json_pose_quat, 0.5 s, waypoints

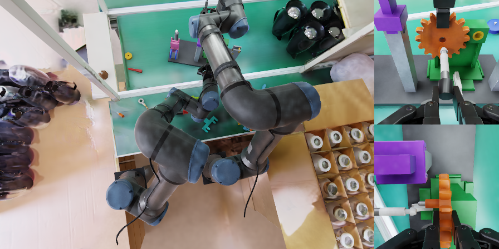R 683 -335 152, 0 -1 -100, 95 -32 0, 15. L 560 -295 116, 81 -27 -52, -31 -95 1, 19. Camera 140 -14 994, 13 -11 -99, -18 -98 8
{"right": {"position": [0.683, -0.335, 0.152], "rotation": [0.003, 0.814, 0.581, 0.000], "gripper": 0.015}, "left": {"position": [0.560, -0.295, 0.116], "rotation": [0.079, 0.862, -0.136, 0.481], "gripper": 0.019}}

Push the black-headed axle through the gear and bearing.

{"right": {"rotation": [0.004, 0.814, 0.581, 0.000], "gripper": 0.000}, "left": {"position": [0.579, -0.300, 0.112], "rotation": [0.074, 0.863, -0.134, 0.482], "gripper": 0.000}}
